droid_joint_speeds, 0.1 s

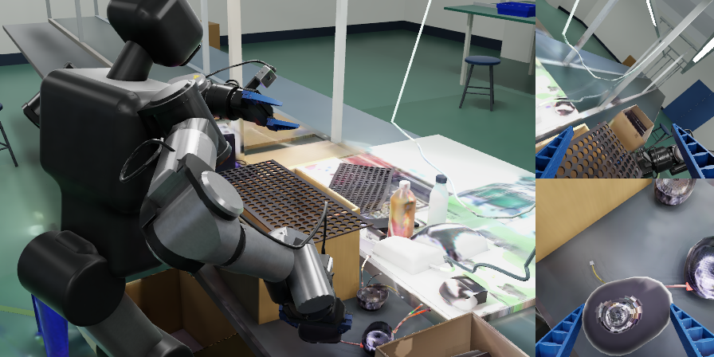R joints 62 -57 -20 -122 80 -29 27, 162 -387 75, 52 28 -80, 49 -87 1, 82. L joints -52 48 -37 -105 -47 -31 -70, 397 -88 415, 14 -99 1, -71 -10 70, 100. Camera -689 -1035 844, 68 63 -38, 68 -73 0

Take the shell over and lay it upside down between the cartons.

[0.01, 0.00, -0.03, 0.00, -0.03, 0.00, 0.00, 0.60, 0.00, 0.00, 0.00, 0.00, 0.00, 0.00, 0.00, 0.00]
